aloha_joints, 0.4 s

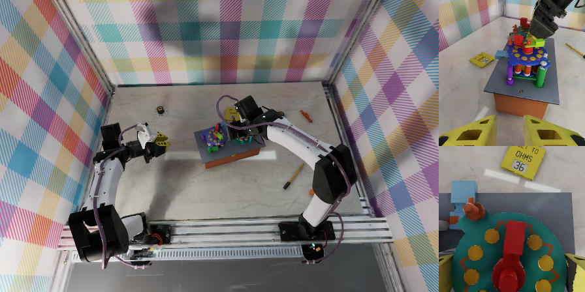R joints 35 98 80 -41 10 16, 373 -81 156, 51 15 -84, 28 -96 0, 84. L joints 12 67 44 -25 67 46, 288 209 212, 44 -84 -31, -88 -47 1, 20. Camera -162 21 959, 49 -1 -87, -2 -100 -1
[0.209, 1.169, 0.765, -0.438, 1.162, 0.803, 0.20, 0.611, 1.714, 1.401, -0.710, 0.168, 0.283, 0.84]

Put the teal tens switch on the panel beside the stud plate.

[0.209, 1.169, 0.765, -0.438, 1.162, 0.803, 0.19, 0.617, 1.705, 1.397, -0.716, 0.171, 0.288, 0.97]
